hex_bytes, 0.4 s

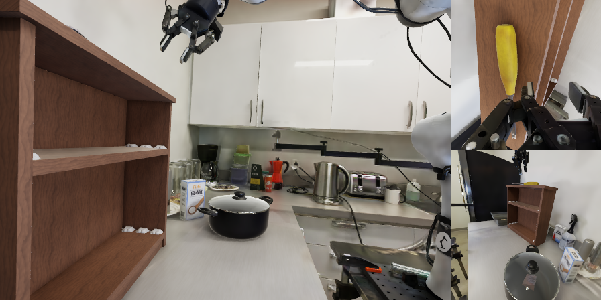R -139 -210 539, -46 87 -17, 88 48 8, 49. Camera 354, 0 4 100, 100 -5 0

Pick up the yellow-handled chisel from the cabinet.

8616998C97F78157F5702
